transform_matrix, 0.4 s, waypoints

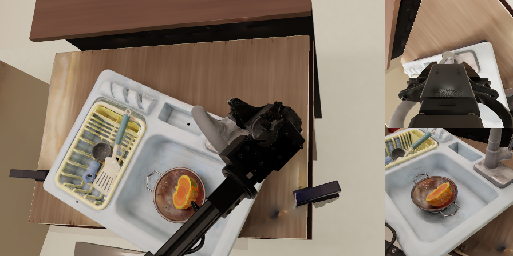R 301 -137 166, 33 45 -83, -67 -51 -54, 35. Camera 138 -258 779, 24 31 -92, 4 -95 -31
matrix: 0.671 -0.666 0.326 0.301 -0.729 -0.512 0.454 -0.137 -0.135 -0.542 -0.829 0.166; gripper: 0.035

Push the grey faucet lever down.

matrix: 0.661 -0.662 0.353 0.312 -0.739 -0.494 0.457 -0.123 -0.128 -0.564 -0.816 0.166; gripper: 0.036
